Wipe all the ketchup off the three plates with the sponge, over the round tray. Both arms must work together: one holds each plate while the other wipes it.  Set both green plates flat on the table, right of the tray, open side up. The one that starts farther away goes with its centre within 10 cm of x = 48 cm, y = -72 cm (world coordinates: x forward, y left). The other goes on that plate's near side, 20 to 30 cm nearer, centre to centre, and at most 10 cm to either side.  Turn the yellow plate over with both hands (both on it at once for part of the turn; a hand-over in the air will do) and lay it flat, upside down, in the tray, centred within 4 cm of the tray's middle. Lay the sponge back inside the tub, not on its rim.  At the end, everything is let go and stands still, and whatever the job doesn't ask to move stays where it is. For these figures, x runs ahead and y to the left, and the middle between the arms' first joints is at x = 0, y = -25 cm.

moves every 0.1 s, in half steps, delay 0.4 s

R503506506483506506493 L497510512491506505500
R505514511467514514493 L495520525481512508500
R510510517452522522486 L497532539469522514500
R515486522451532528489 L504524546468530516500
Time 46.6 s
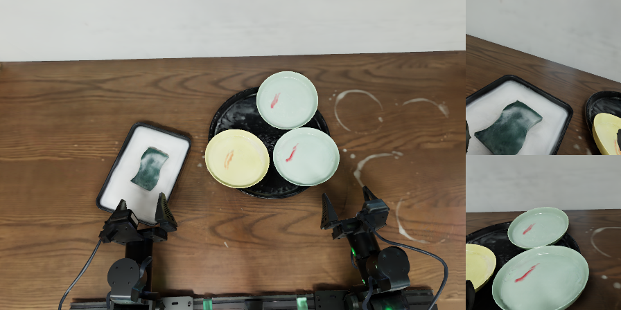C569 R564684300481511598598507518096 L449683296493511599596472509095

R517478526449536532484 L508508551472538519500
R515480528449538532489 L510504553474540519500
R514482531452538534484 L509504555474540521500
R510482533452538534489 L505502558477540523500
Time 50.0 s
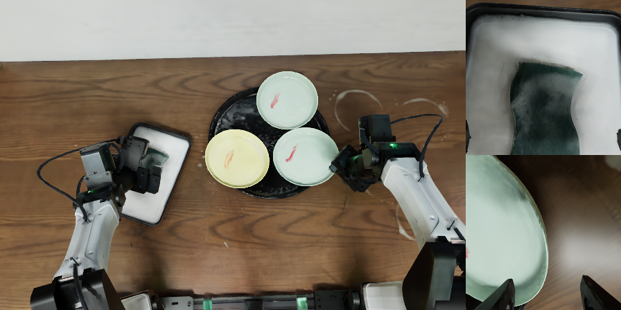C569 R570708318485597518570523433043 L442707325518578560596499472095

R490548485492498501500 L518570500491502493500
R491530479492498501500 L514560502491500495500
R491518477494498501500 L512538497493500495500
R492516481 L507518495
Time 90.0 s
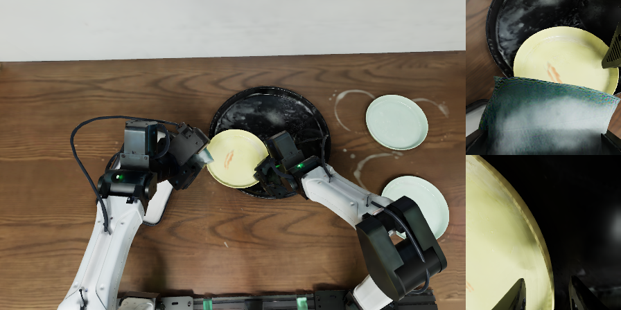C569 R519722318462590519561540432029 L479681322549573548567504426058

R497494506
R497496504
hold
hold
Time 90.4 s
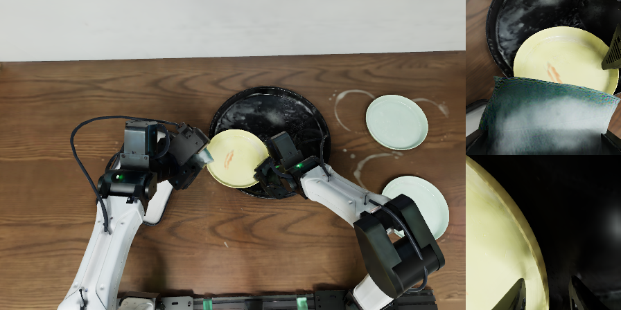C569 R519723318462591518562540432029 L479681322549573548567504426058

hold
R500500500500500500471
R500500500500500500471
R500500500500500500492
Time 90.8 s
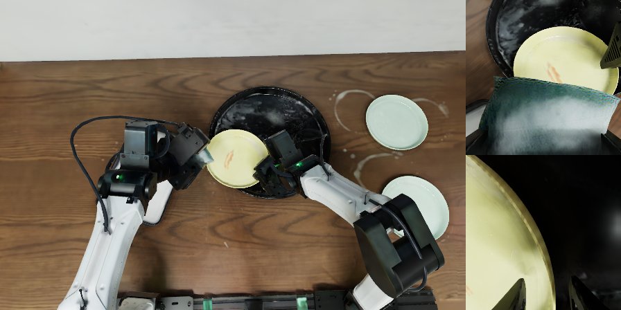C569 R519723319462591519562540432029 L479681322549573548567504426058

hold
hold
hold
R503474496
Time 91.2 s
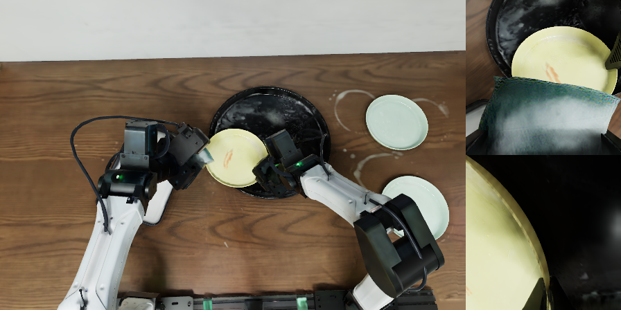C569 R518722319462590519561540432004 L479681322549573548567504426058

R507446493
R518412502504500500498 L532502516502510498490
R528386513512500499498 L564506533502518498490
R554392550526502495498 L601510554502528496490
R582410579535502490498 L625510566501532494490
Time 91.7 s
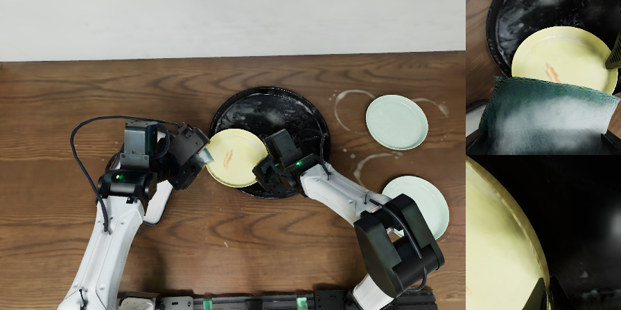C569 R519722318463591518562538431004 L479681322549573548567504426058

R603442584536502482498 L633506571503534494490
R608460576533500476498 L635504570503534492490
R569464552526498481498 L629506569503532492490
R534462534521496489498 L625512566503528494490
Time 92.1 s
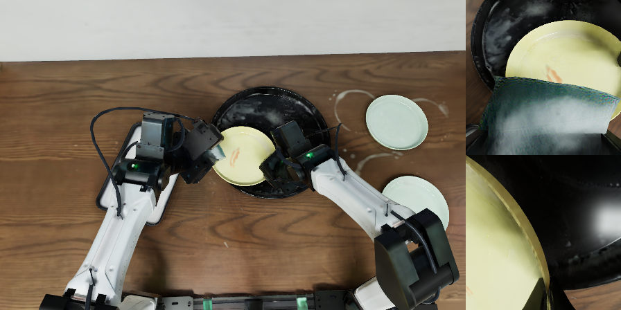C569 R525711319467593517563535431004 L489683326553573543560504420058

R509464521516496496498 L610520557503520496490
R502468514512498501498 L597528549503514496490
R500468514512500501498 L575542539502506498490
R500468514512500501498 L561552535
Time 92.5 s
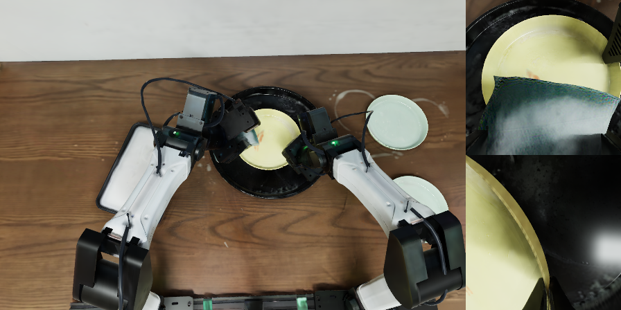C569 R540709328477594527565535433004 L510685337562571533545502411058

R499468512510500501498 L542560527
R499474510508500503498 L531566524
R500486504 L521562524
L516564518
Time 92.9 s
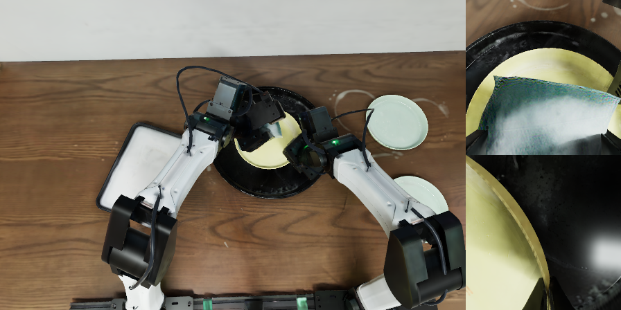C569 R540708329478593528567535434004 L524689344566569530537504407058

L511554511495498505490
R502504500 L509542505495498505490
R502504498 L507530505
R500504498 L507528505
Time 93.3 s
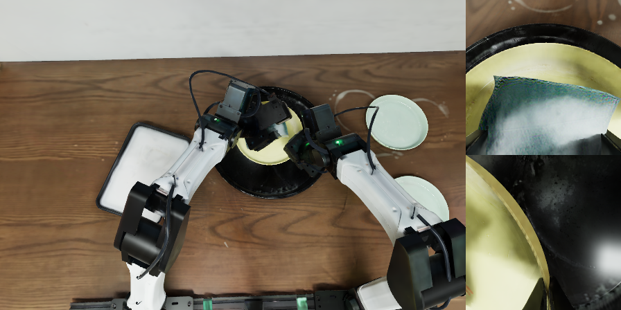C569 R540704330477592532566539436004 L528696347568567530537505407058

R500504498 L507528505
R500504496 L507528505
R500504498 L506524503
R498504496 L504520503
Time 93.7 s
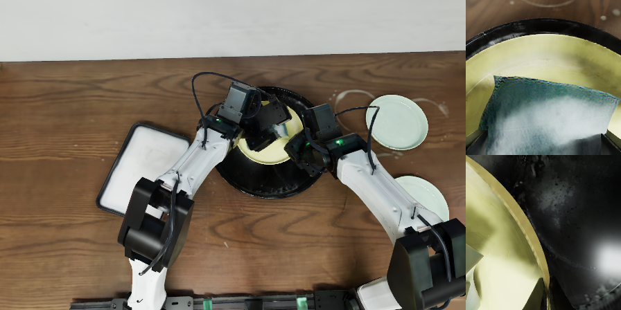C569 R540704331477592533566539436004 L529699348567568530537504407058

R496504497 L502516502
R493504495 L500514500
R493504495 L498512500
R491502495 L498510500
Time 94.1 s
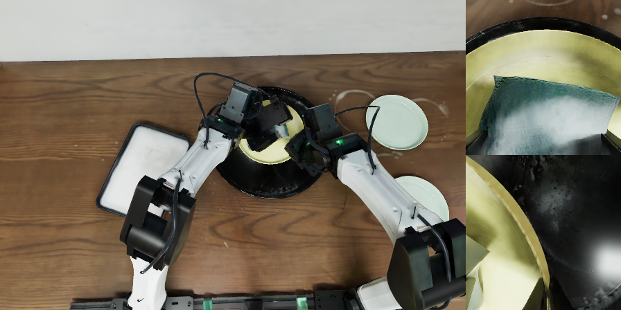C569 R541704331479592533567539436004 L530700348567568530537504407058

R492500497 L498508500
R492500497 L496504500
R492500497 L496504500
R492500497 L496504500
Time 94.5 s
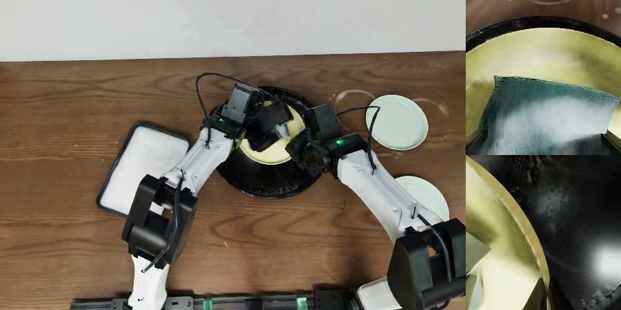C569 R542704331480592533567538436004 L530701348567568529538503407058

R492500499 L496504500
R492500499 L496504500
R494500499 L498506520
R494500499 L499508538
R494500499 L495510541
R492498497 L490510531
R490496497500494502498 L483510510
R490494497502494502498 L477508497
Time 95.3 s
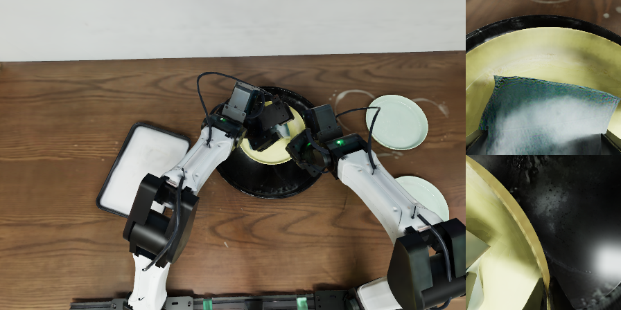C569 R542705331479592533565538434004 L531701349567569529538502407058

R490496497502494502498 L481510476
R490494497502494502498 L483510456
R492490501 L490506451501500506490
R495488507 L498504450499498508490
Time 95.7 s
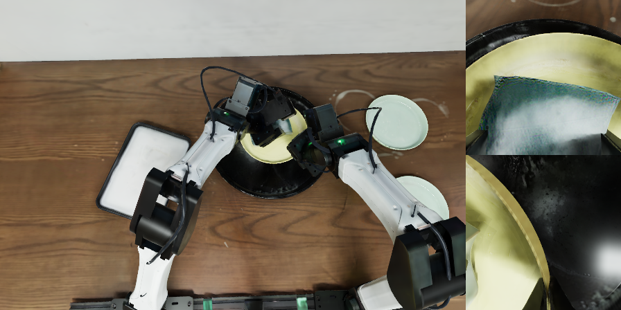C569 R543705331480592533564538433004 L532702352567569528537502407058

R501488510 L513504454497500506490
R505488511504506500498 L523506455495502507490
R505488511504508500498 L526504467493502505490
R503488512504506500498 L529500474490504503490
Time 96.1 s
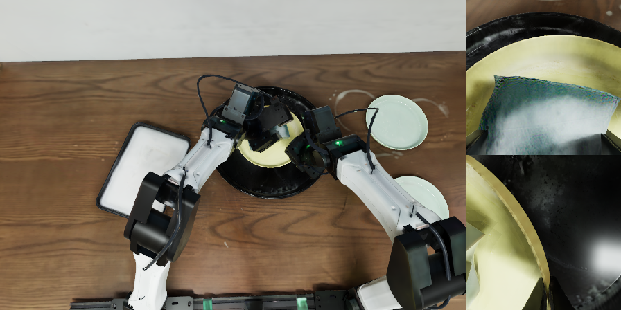C569 R541706329478593530567537436004 L530703349566569530538504408058

R504488514506506499498 L525496493490504501490
R506488513506504497498 L522498512490504499490
R507490509503502496498 L509500525492504499490
R507492505 L498498534494504499490
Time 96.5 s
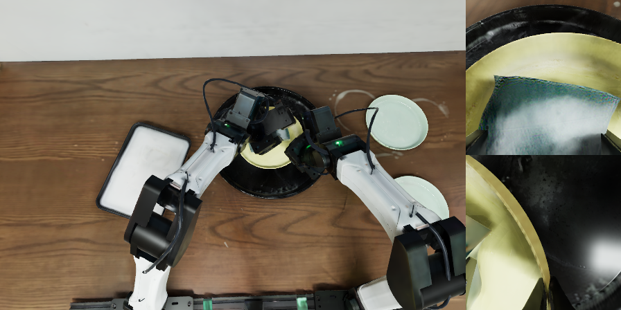C569 R541706329477593529568537436004 L531704348561572533540508409058

R502492504 L484498534
R500496500 L475502529500504500490
L473506511
R501502494 L474510499
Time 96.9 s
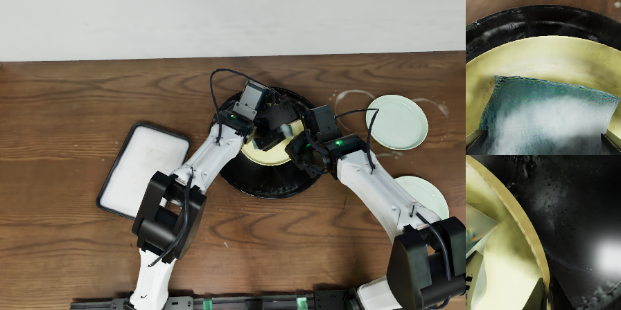C569 R541705330478592532565538434004 L533703350560575529539504408058

R501504494 L483512480
R502504496 L493514461
L490482465501496506490
L485454472499496508490
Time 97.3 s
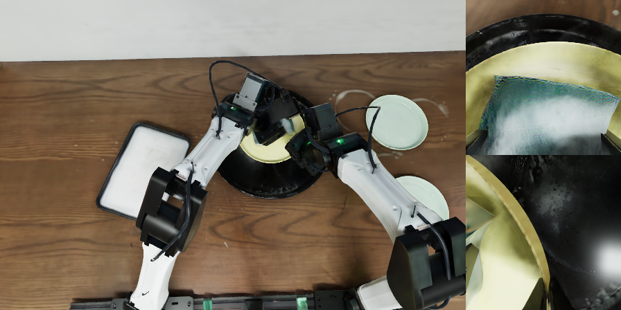C569 R541704331478592533565539435004 L534702352562574527537503407058

R505500505 L479420472
R511500507504506498498 L475384473
R517502508503508496498 L463372476507502495490
R518508502499508494498 L451364482513502490490
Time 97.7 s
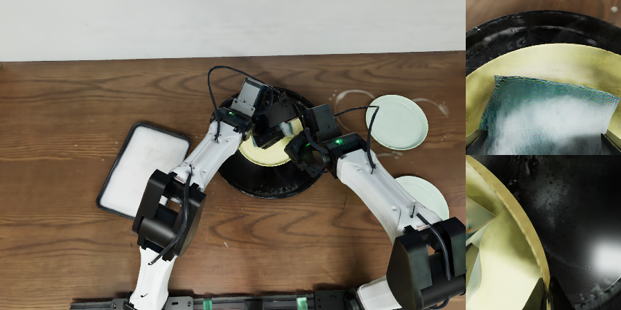C569 R540705330477593530567538436004 L532703350561574528538504407058

R517520494495506493498 L434384488517492488490
R515526492493506491498 L417404494516480486490
R513526492491504493498 L383434484513462488490
R509526491491502495498 L358454479507448489490
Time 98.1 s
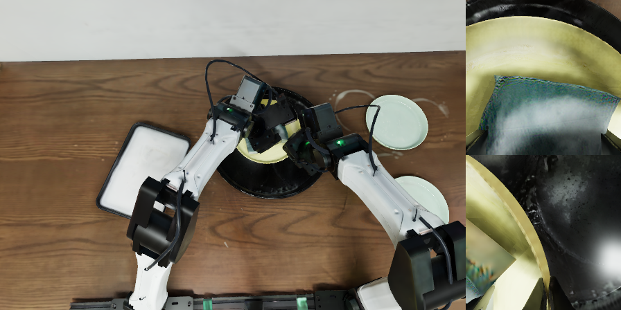C569 R538702331473590534567543439004 L528698344555581522538499408058

R508516497503490492498 L340462475503438492490
R509506507514478486498 L334462480505434491490
R512496517526464481498 L336462479507432491490
R516490514533454476498 L336466477507432491490
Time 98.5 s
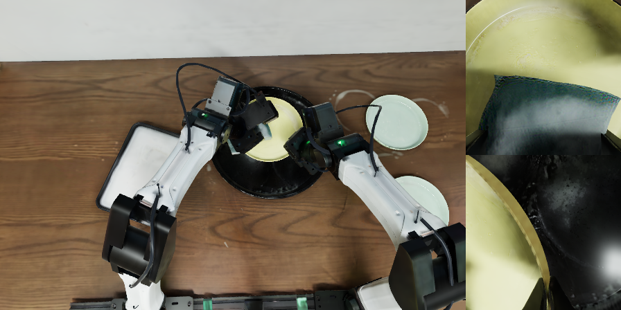C569 R539701332476590535566542438004 L513693343553579532549502413058

R514478518539448473498 L338472477507432491490
R513468521541446473498 L338474477507432493490
R509466521543444471498 L352490477507440493490
R508470519541444471498 L364502478507448495490
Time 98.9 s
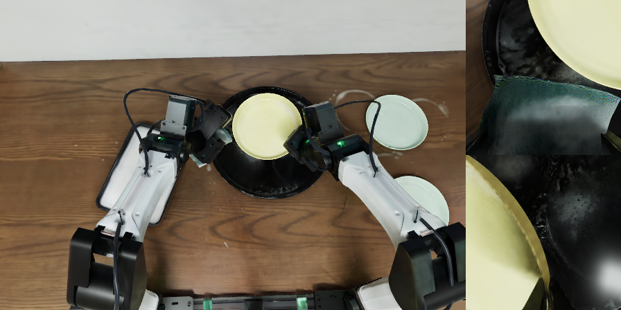C569 R540701335476588542573544448004 L486695339539580546576501435058

R502472518541442469498 L393526481507466495490
R498470520541442471498 L417542482509478495490
R488468518541440473498 L444554485509490495490
R484466514541438473498 L464570482503498496490
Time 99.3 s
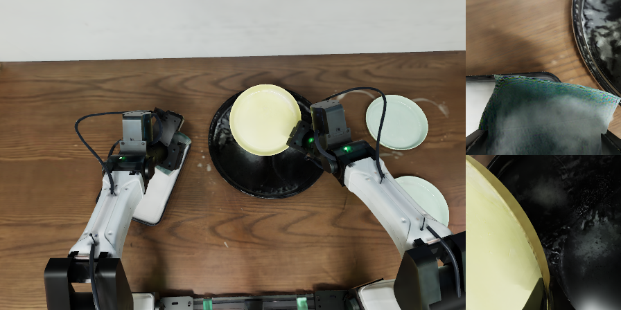C569 R541694341474579556587544479004 L459699336521580556593500464058

R477466513541438473498 L486566484501504494490
R475466513541438473498 L499550488503506494490
R469464512543438475498 L505532493505506493490
R465464512543438475498 L505526495505506493490
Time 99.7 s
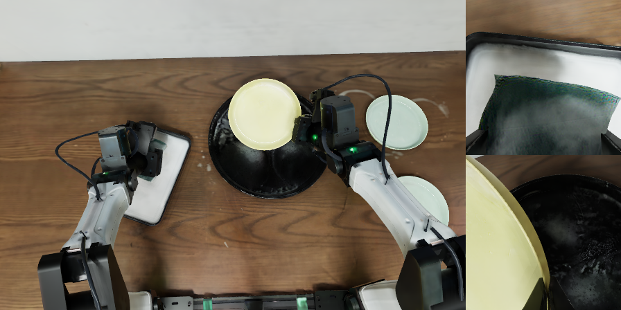C569 R541688348469568567594532510004 L444709334512578561598501479058

R461468513541438475498 L505510495505504493490
R459470515539440475498 L503494496505504493490
R467478512528454483498 L503486496505504495490
R476486505517470490498 L503486496505504495490
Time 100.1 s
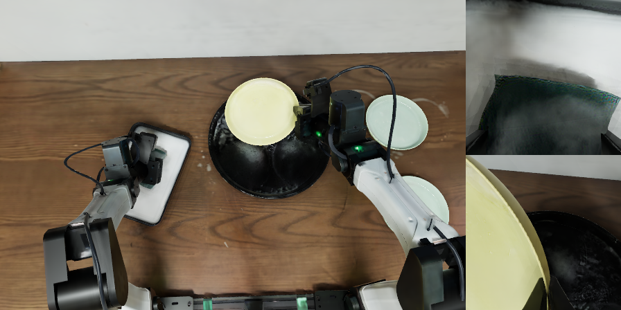C569 R539681353459556572590514541004 L443721333512579559598501478058

R482492500510480497498 L503486496505504495490
R486496502504486500498 L503486496505504495490
R488496501502488502498 L503486496505502495490
R490496503502490502498 L504486498
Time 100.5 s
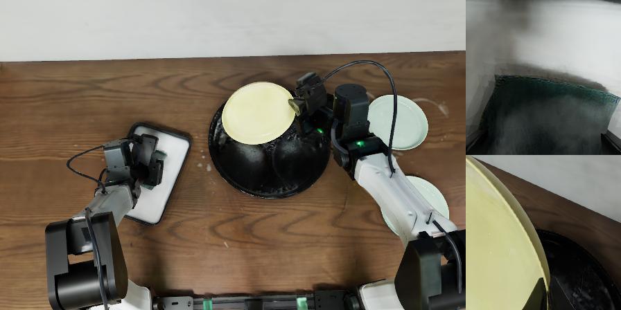C569 R535677355449549570579496561004 L443723333513579559598501478058

R492500501500494502498 L504486500
R494500501 L502488502
L500488504
L498490504
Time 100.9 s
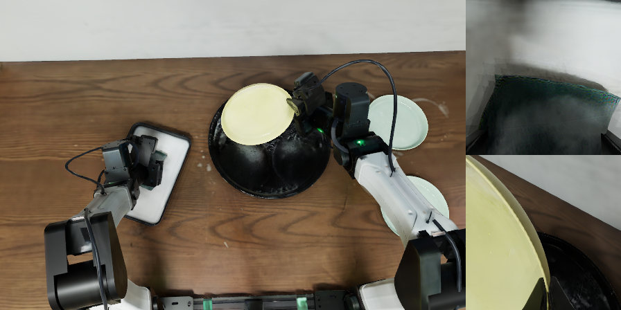C569 R534676355446548569576493564004 L443723333515579560597499477058

L498490504
L498494504
L498496504
hold
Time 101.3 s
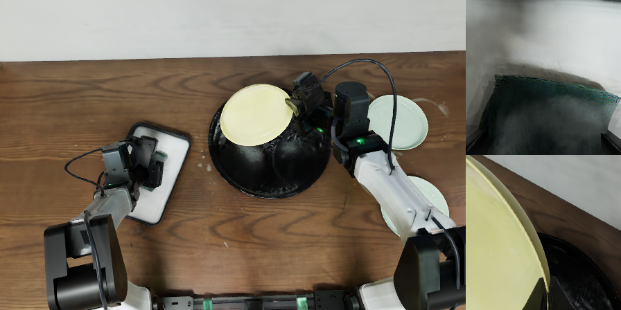C569 R533676355444548568575493566004 L443722332516578560597499477058

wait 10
L498498502500500500529
L498498502500500500529
L498498502500500500523
hold
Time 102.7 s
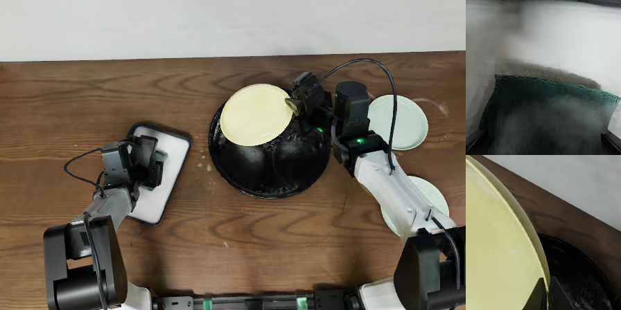C569 R533676355444548568575493566004 L443722332516578561597499477058

hold
hold
hold
R492492503510488497498 L499474494
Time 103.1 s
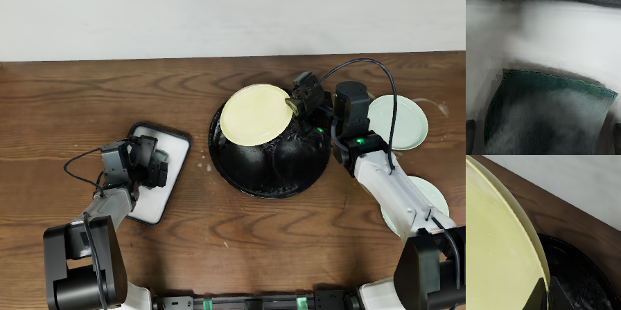C569 R533676355444548568575493566004 L443722332516578561597499477085

R485482508519478492498 L499448490
R473472509531466486498 L499412490
R467464508538456481498 L499388494510502503500
R462464503540450479498 L528386483522504501500
R460464499542448479498 L555390475532506500500
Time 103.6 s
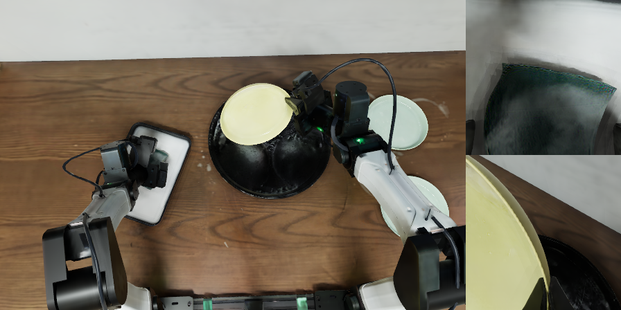C569 R533675356443546568573490568004 L443720330516580558597497477085

R459466495544446479498 L588406457536506496489
R459468493544446479498 L614432442535506492489
R458472489546446476498 L616444440535504492487
R458476483544446477498 L608448441533498492493
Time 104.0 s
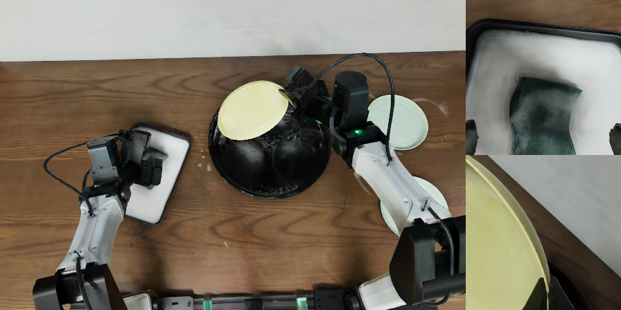C569 R528670359435540565559473576004 L444701329515574565597501477085

R455480479544446479498 L600448446533494492491
R455480477544448481498 L595450448533490492494
R467488480531460486498 L585456466532488494500
R480496480519474492498 L575460485530484496500
